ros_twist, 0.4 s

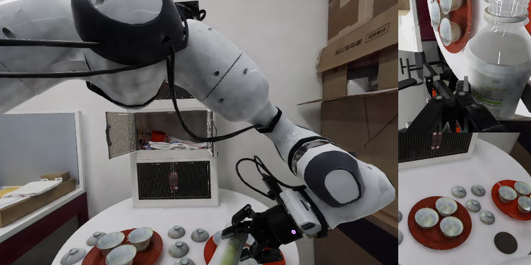R 424 -295 151, -11 85 -51, 10 -51 -86, 56. Camera 25 -382 459, 92 37 -6, 37 -93 -4

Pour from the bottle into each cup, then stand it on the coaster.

twist: {linear: {x: -0.001, y: 0.002, z: -0.027}, angular: {x: 0.06, y: 0.41, z: 0.00}}
gripper: {position: 0.016}
